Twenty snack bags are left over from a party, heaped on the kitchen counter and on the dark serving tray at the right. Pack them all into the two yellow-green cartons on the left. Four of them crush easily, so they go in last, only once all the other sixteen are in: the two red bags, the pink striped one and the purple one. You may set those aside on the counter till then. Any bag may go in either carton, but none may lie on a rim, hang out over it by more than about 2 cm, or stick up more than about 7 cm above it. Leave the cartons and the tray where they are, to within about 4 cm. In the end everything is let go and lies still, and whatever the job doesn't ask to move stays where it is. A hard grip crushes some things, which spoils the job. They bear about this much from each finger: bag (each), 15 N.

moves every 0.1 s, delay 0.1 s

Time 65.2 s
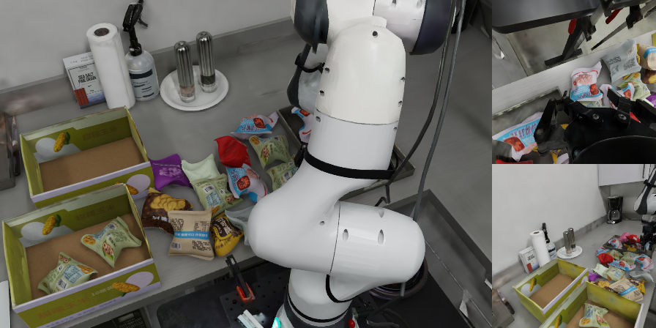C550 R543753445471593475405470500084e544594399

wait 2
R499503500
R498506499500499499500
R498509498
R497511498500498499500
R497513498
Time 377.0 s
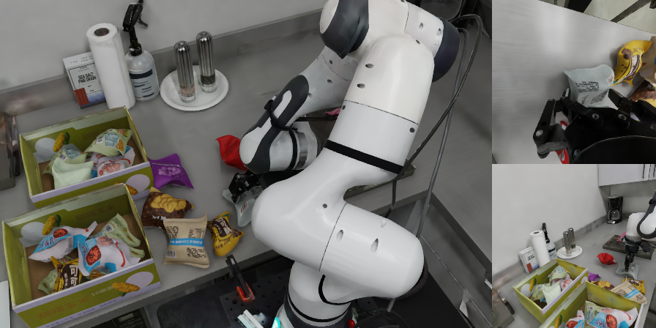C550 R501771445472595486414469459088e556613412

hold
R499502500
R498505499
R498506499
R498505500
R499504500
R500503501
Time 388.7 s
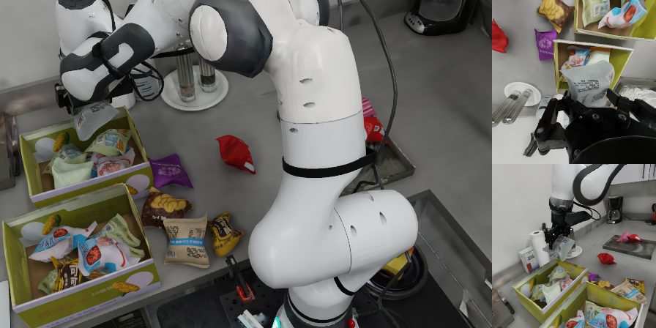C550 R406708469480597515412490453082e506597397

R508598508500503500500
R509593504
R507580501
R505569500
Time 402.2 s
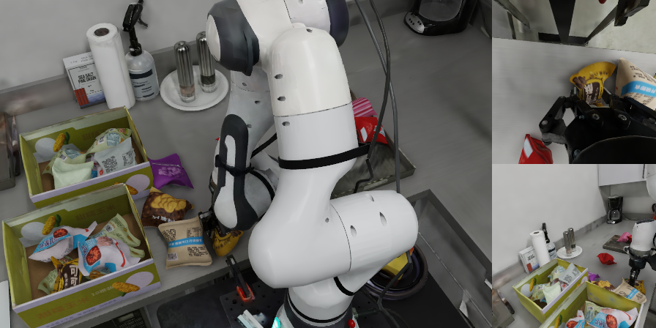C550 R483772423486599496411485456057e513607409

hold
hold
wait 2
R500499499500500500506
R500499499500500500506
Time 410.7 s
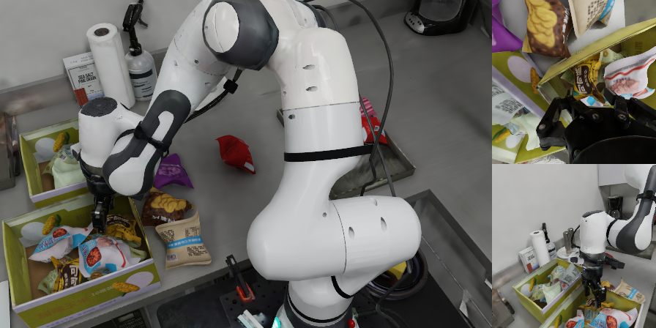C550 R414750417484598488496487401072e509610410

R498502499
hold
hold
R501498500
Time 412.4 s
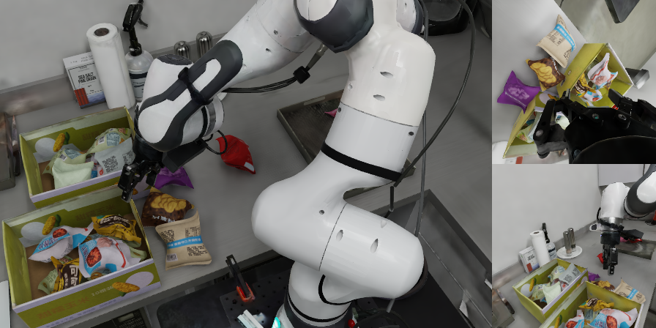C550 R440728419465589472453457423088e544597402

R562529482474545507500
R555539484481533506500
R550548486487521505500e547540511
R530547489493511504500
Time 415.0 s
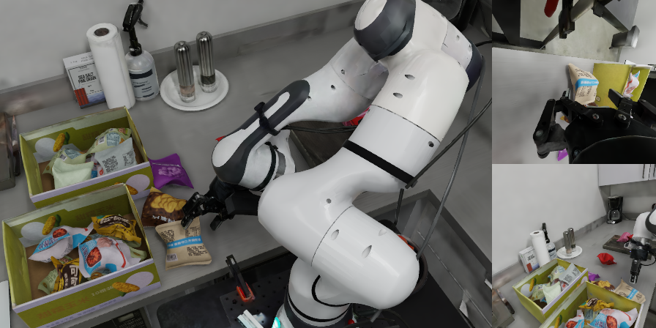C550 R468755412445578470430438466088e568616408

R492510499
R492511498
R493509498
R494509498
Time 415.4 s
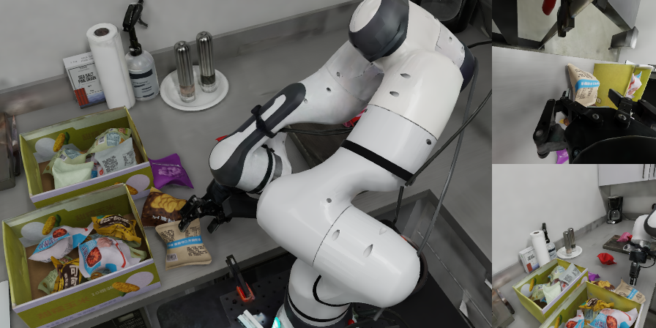C550 R466757412445578469430437466088e566618410

R494509498
R494509498
R493510497
R493510497
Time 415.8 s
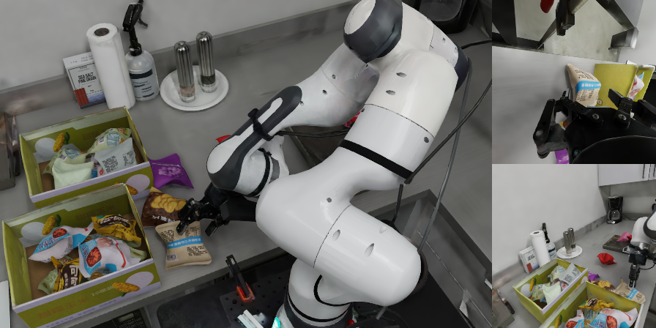C550 R465759411445578469430437466088e565620412

R493510497
R493510497
R493511497
R494509498
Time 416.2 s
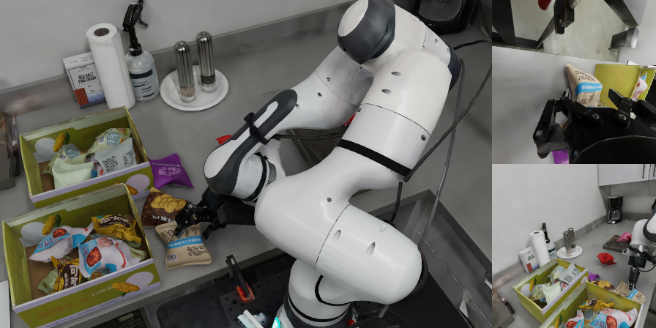C550 R463761410445578469430437466088e563623414

R494509498
R494509498
R494510498
R494510497
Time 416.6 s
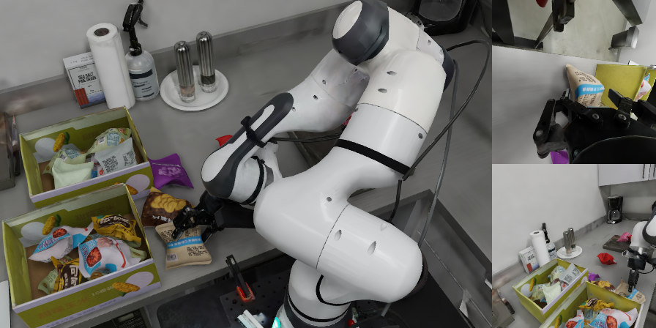C550 R462763409445578469430437466088e561625416

R493510497
R493510497
R493510497
R493511497
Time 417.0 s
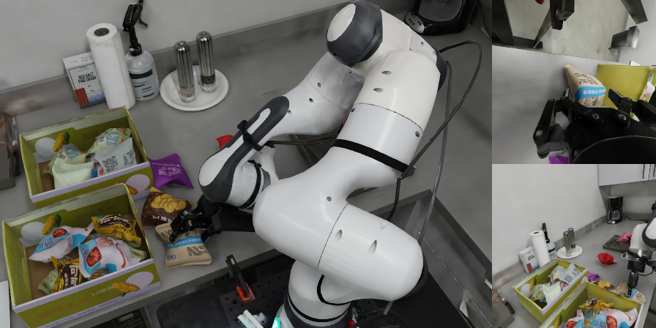C550 R460766408445578469430437466088e560627417

R495509498
R496507499
R498504500
R499503500
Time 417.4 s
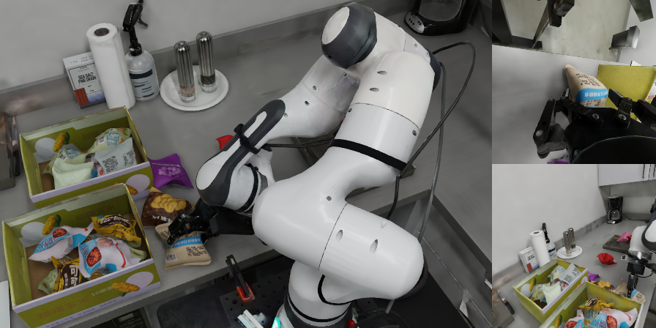C550 R459767408445577469430437466088e558629419

R500502500
R500502499
R500502499
hold
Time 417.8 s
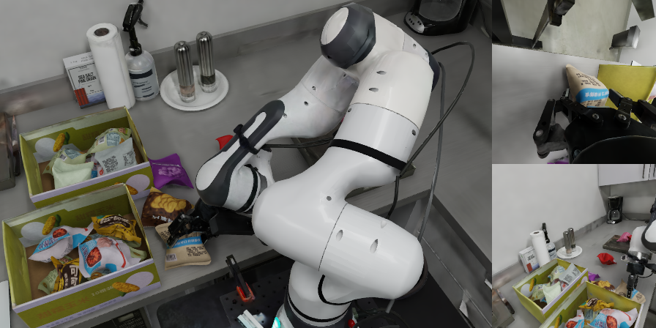C550 R459768408445578469430437466088e558629419

hold
hold
hold
hold
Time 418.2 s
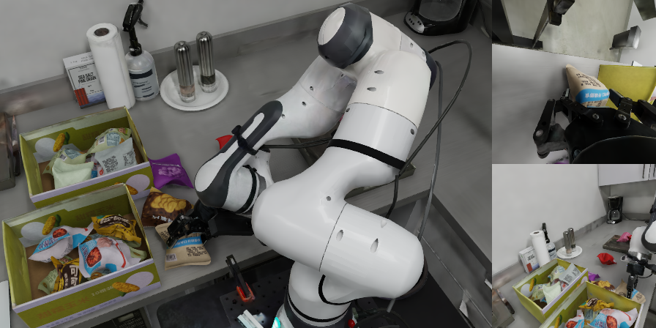C550 R459768408446578469430438465088e557629419

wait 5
R500499500500500500495
R500499500500500500495
hold
hold
hold
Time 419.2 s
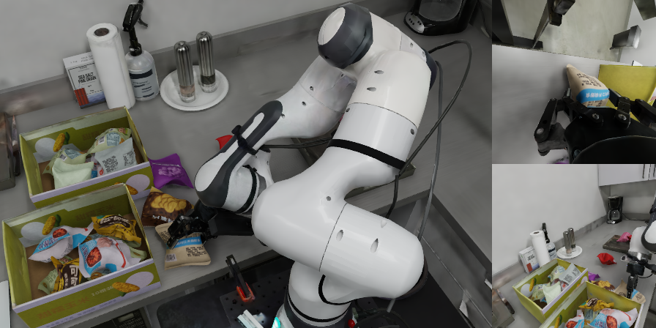C550 R459768408446578469430438466083e557629419

hold
R500499500500500500505
R500499500500500500505
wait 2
R500499500500500500494
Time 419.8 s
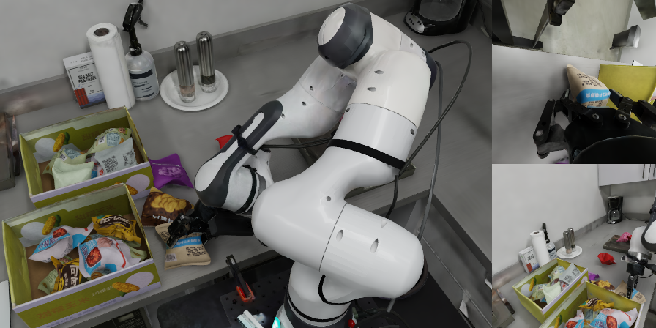C550 R459768408446578469430438466088e557629419

R500499500500500500494
hold
hold
hold
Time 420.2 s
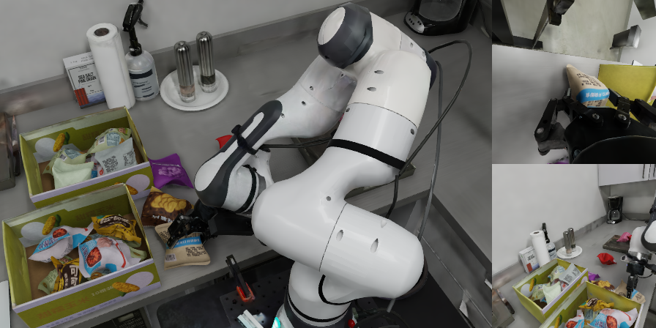C550 R459768408446578469430438466082e557629419

hold
R501499500500500500506
R501499500500500500506
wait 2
R500500499500500500494
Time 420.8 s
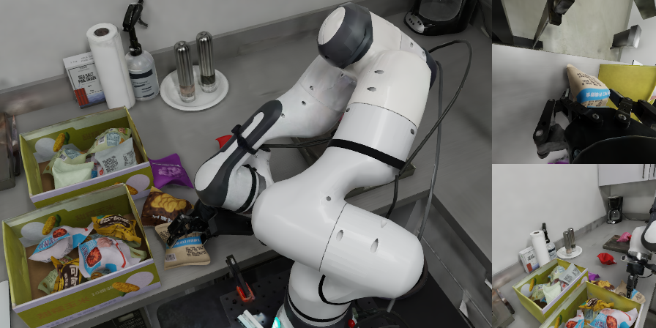C550 R459768408446578469430438466088e557629419

R500500499500500500494
R500500499500500500495
hold
hold
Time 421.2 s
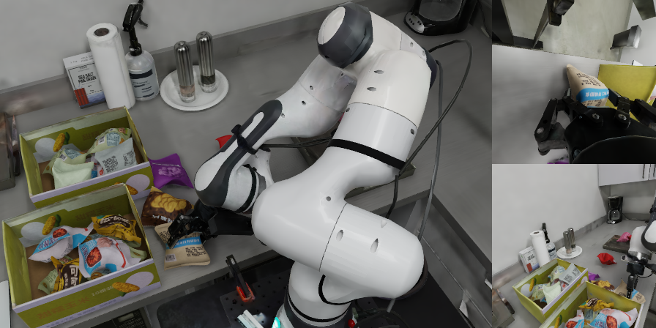C550 R459768408446578469430438466082e557629419

hold
R500500500500500500506
R500500500500500500506
R500500500500500500506
hold
R500501500500500500494
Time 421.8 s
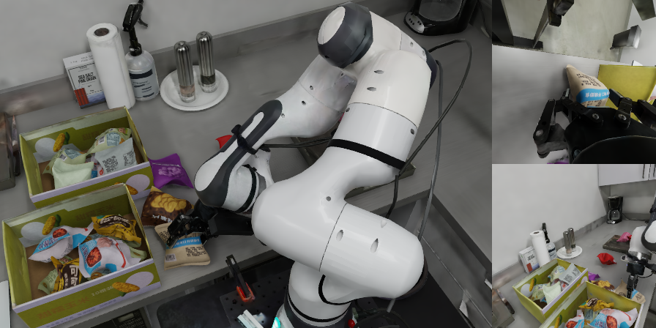C550 R459768408446578469430438466087e557629419

R500501500500500500494
R500501500500500500495
hold
hold
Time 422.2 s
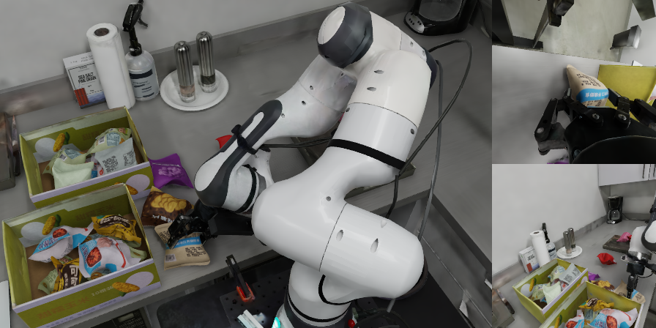C550 R459768408446578469430438466081e557628419

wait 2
R500499501
R500498500
R500493500
R500489501
R500479501
R500470500
R501459500
R504451498
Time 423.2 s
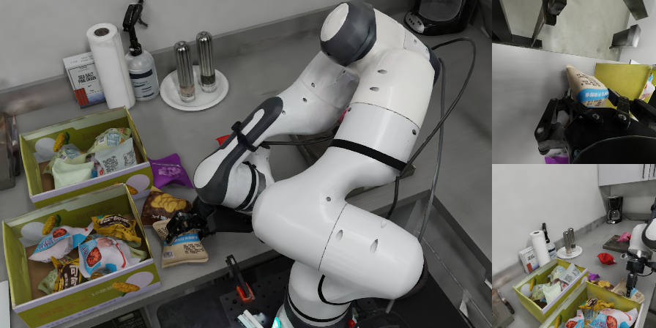C550 R457764408445578470430437465081e558625417

R506441497
R508434497
R510432497499499497500
R512433497499499497500
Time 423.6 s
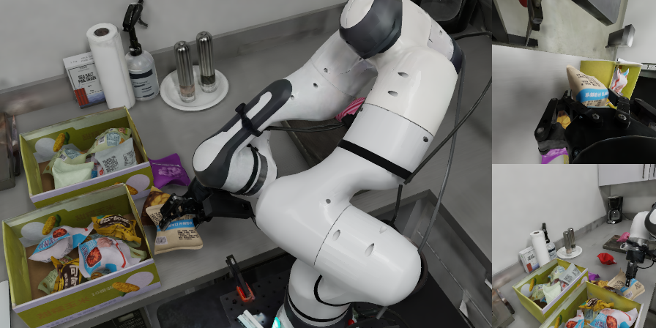C550 R456747409443576470432435466081e563614409

R513446496500499496500
R512458497500499496500
R510475498500499496500
R507487500
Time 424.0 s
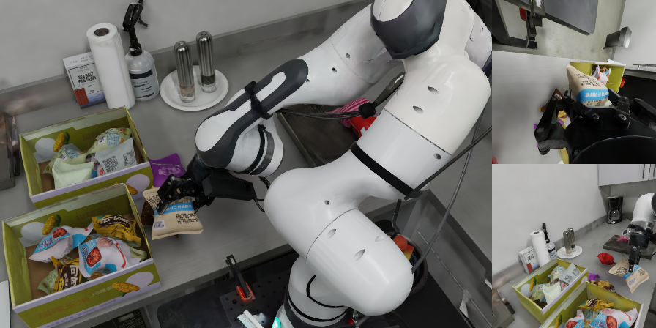C550 R457731408444577469431436466081e569603397

R504493502
R502495503
R501495504
R501495505
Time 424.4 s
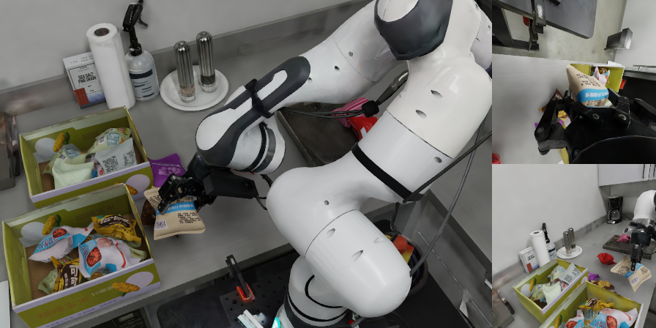C550 R458729407445578469430437466081e569600394

R501496505
R501497505
R500499504
R500499503
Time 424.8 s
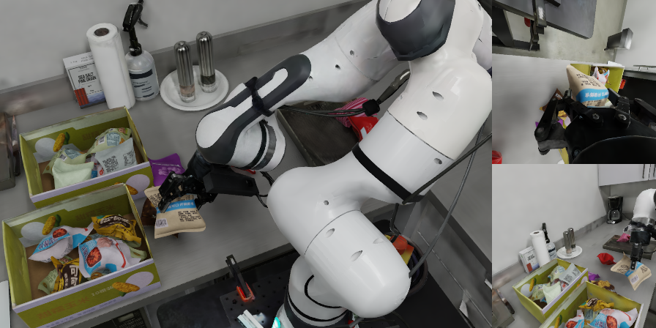C550 R459728407446578469430438465081e569599393

R499500502
hold
hold
hold
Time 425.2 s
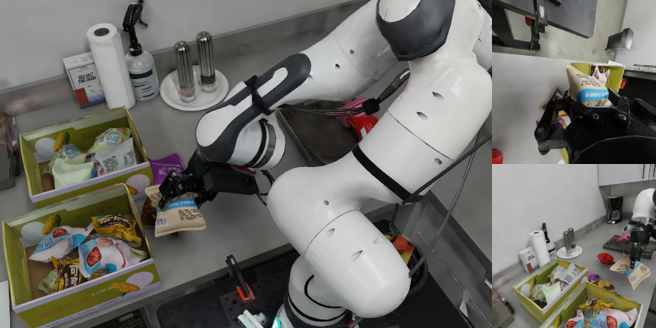C550 R459728408446578469430438465081e568599393

hold
R488498496500499501500
R477495492500497501500
R455490484500494501500
R436485478500492501500
R420482474500491501500
R412480472500490501500
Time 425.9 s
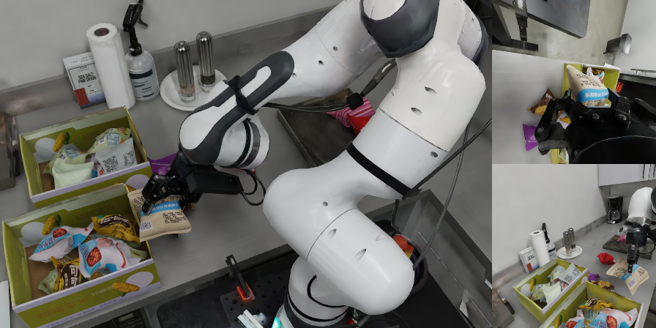C550 R448725403449578465432438461081e561599397

R409481472500490501500
R410483473500490501500
R413492474500491500500
R416502474500490500500
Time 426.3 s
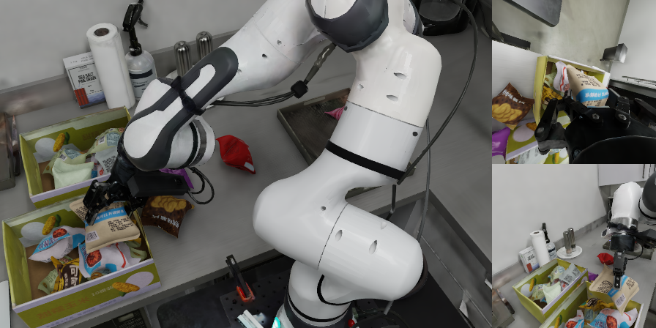C550 R421718393452578460437438453081e541599404

R426519476499493500500
R433532477498496500500
R448550479
R459563482497501501500
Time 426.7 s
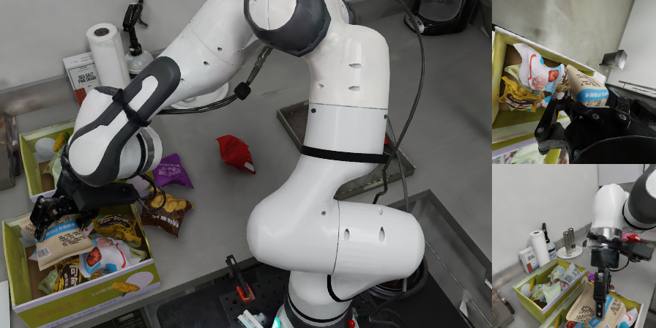C550 R398720384457580457441439447081e520603407

R474565487497502501500
R484563491498502501500
R492546496499501501507
R496531500500500502507
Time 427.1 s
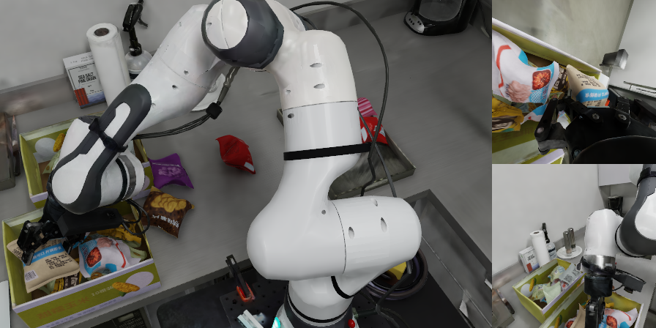C550 R390734380457579456440439449081e506612410

R498519502500500502505
R500514502
R502514501
R503514500
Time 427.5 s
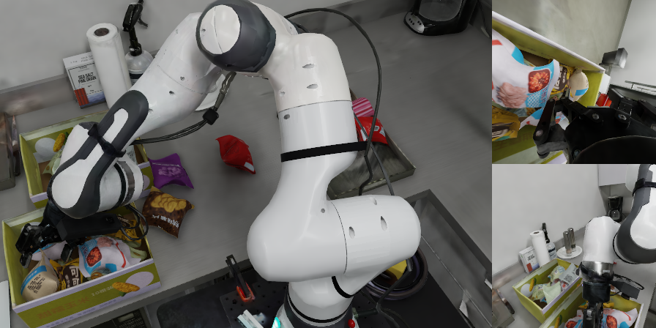C550 R389737380456578456440438450088e504616412

R503513499
R502510498
R501506498
R500502499
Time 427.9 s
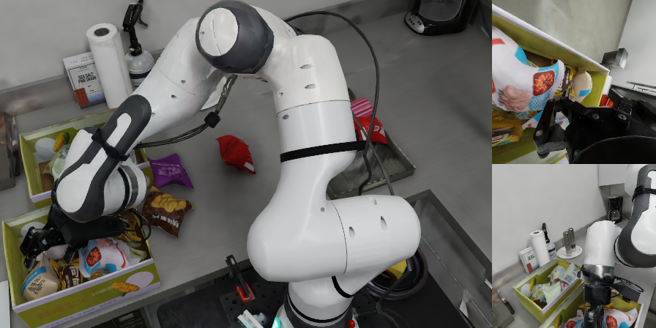C550 R390741380456578456440437450088e504618413

hold
R500498501
R500498501
R500498501
R501498501
R501498501
R501498501
R501498501
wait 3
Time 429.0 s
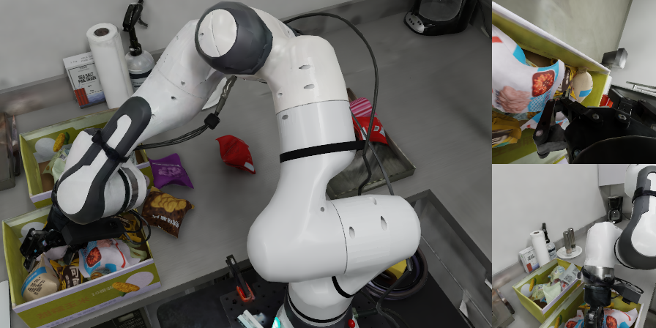C550 R389741380455578456441437449088e504619413

hold
R502500498
R502500498
R502501498
R502501499
R502500499
R502500499
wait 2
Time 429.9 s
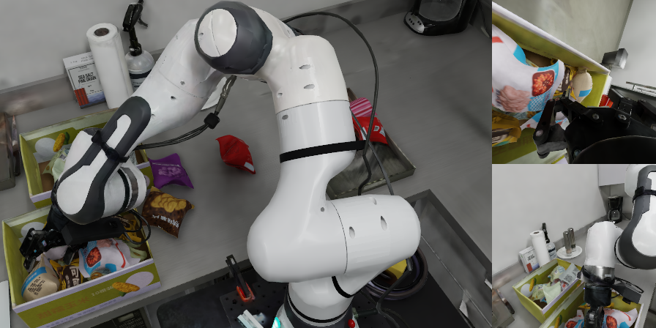C550 R389741380455578456441437449088e504618413

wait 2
R504488504
R508476508
R520457520
R533443531
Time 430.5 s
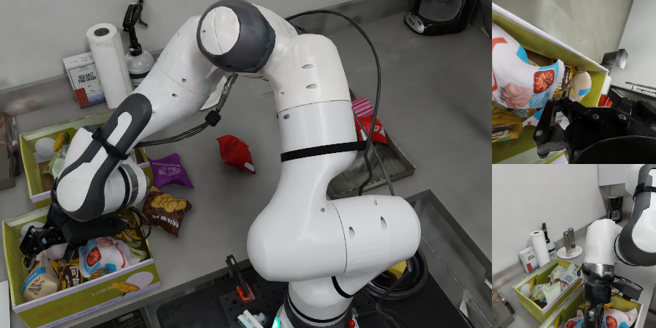C550 R390738381456578456441438448088e507616413

R551447546504494505490
R565457557509487511490
R573479563512481517493
R573494564513478521500
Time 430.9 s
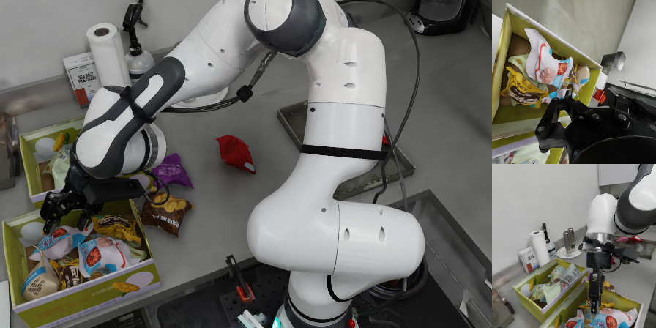C550 R404724395456578456447438442077e526608411

R568506563513477523500
R560510561512476526500
R552513560512476528500
R549516561512476529500
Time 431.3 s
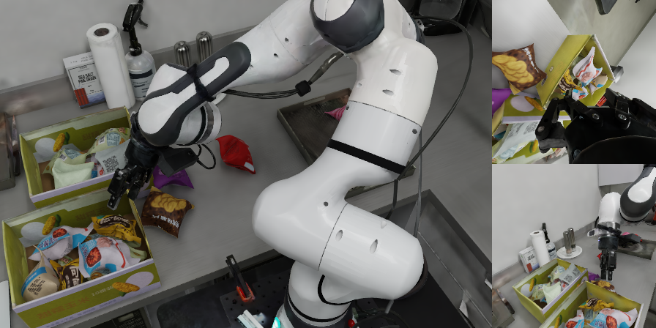C550 R431727414455578457471442424077e551611411

R545526563511478528500
R542534565509481526500
R532548557506488520500
R523559550504493515500e518568515
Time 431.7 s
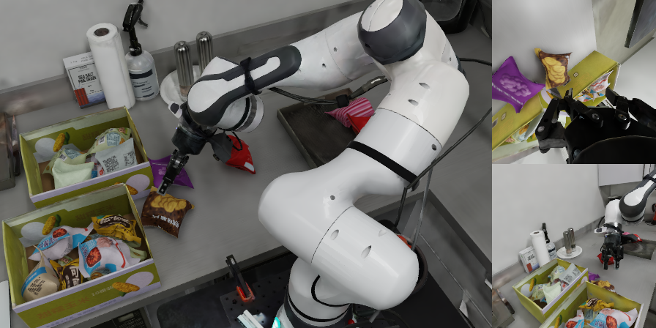C550 R451736431450574454499447415077e568623411

R507557534502496511500
R495551522502497509500
R487533514502497507500
R485519510502498506500
